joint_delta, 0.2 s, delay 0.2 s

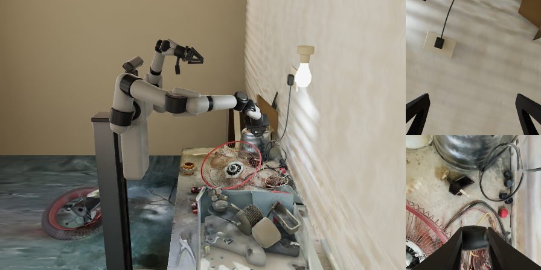R joints -78 25 -64 -74 26 19 -59, 559 15 203, 13 52 -85, 97 10 21, 25. L joints 30 83 128 -128 25 -46 -87, 273 242 498, 93 -2 -36, -9 95 -31, 89. Camera 475 -1756 837, -9 94 -34, 100 10 0

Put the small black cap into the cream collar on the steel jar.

R491415506513497548542475
